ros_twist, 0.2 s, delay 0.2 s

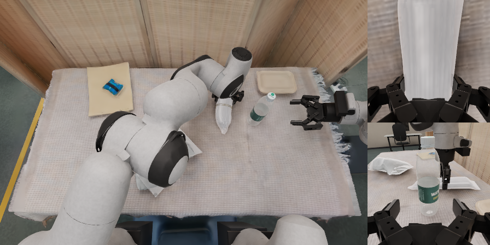R 498 -439 134, 16 94 -31, 98 -18 -3, 85. L 614 -197 19, 1 0 -100, -17 -99 0, 69. Camera 144 -14 873, 39 2 -92, 0 -100 -2

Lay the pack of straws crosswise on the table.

right_twist: {linear: {x: 0.002, y: 0.004, z: -0.005}, angular: {x: 0.02, y: -0.02, z: -0.01}}
right_gripper: {position: 0.085}
left_twist: {linear: {x: 0.000, y: 0.000, z: 0.000}, angular: {x: 0.00, y: 0.00, z: 0.00}}
left_gripper: {position: 0.030}
